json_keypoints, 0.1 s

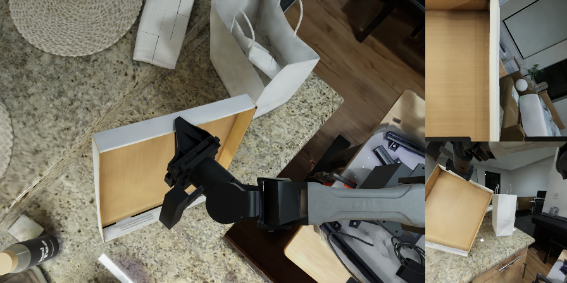R 541 252 425, 98 -5 -17, 12 -50 86, 7. Camera 422 309 1066, 8 -11 -99, -78 -63 0
{"arm": {"points": [422.5, 258.3, 445.3, 538.9, 259.0, 413.4, 542.2, 245.4, 436.4]}}

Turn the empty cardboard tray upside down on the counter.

{"arm": {"points": [409.0, 267.8, 460.0, 528.9, 273.6, 450.0, 529.1, 266.7, 468.7]}}
